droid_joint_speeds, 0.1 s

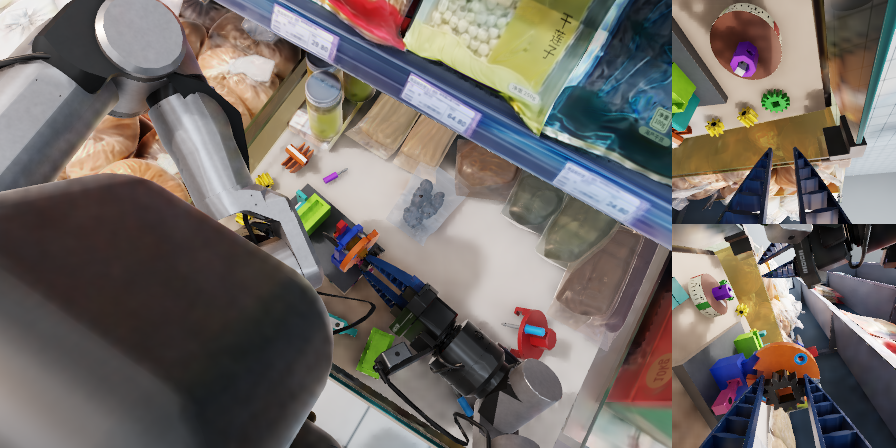R joints -15 -35 31 -63 -143 70 68, 311 -49 104, 18 98 0, 25 -4 97, 38. L joints -89 28 -101 -123 73 97 77, 219 159 106, 15 47 -87, -96 29 -1, 20. Camera 112 -112 886, 28 18 -94, 54 -84 0

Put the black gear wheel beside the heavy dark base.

[0.03, -0.03, 0.04, -0.17, 0.04, -0.19, 0.17, 1.00, 0.00, 0.00, 0.00, 0.00, 0.00, 0.00, 0.00, 0.81]
